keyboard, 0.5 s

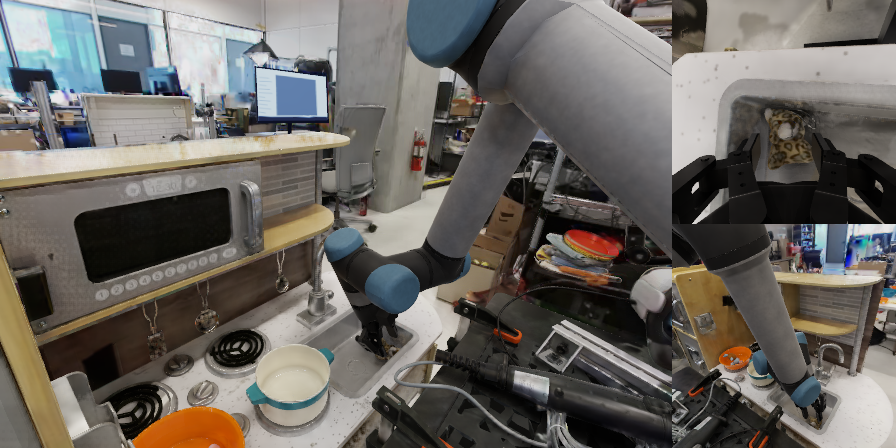R 140 517 598, 40 90 14, -54 36 -76, 46. Camera 572, 2 37 93, 100 -5 0

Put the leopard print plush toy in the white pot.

> d3 f8 w1 x1
